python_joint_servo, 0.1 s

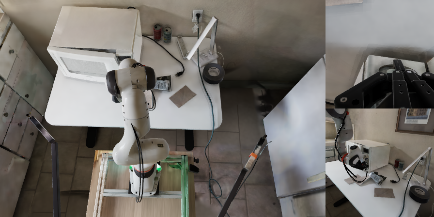R joints 9 39 4 -130 1 202 -7, 621 152 45, 53 15 -83, -28 96 0, 0. Camera -294 -109 1428, 45 2 -89, 4 -100 0
arm.servo_j([0.165, 0.673, 0.067, -2.269, 0.018, 3.533, -0.118])
arm.gripper.move(0.000)

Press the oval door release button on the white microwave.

arm.servo_j([0.160, 0.672, 0.072, -2.262, 0.015, 3.535, -0.118])
